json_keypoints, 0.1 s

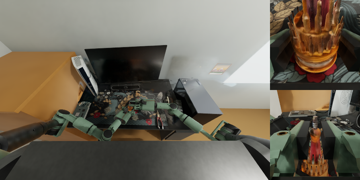R 482 39 117, 17 97 -14, 98 -17 1, 14. L 488 48 29, 79 -35 -50, -41 -91 0, 50. Base. Head 0 49. Camera 106 -1 740, 65 1 -76, 0 -100 -1
{"right": {"points": [461.3, -77.6, 134.3, 465.2, 42.3, 117.1, 498.7, 36.4, 117.3]}, "left": {"points": [393.8, 89.9, 89.7, 474.3, 15.8, 29.4, 502.6, 79.4, 29.3]}, "base": [0.0, 0.0, 0.000], "head": [0.000, 0.849]}

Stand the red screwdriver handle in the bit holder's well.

{"right": {"points": [461.3, -76.6, 124.6, 472.2, 42.1, 107.3, 491.9, 38.6, 107.3]}, "left": {"points": [393.7, 89.9, 89.8, 476.3, 20.5, 29.4, 500.6, 74.9, 29.3]}, "base": [-0.1, 0.0, 0.000], "head": [0.000, 0.848]}
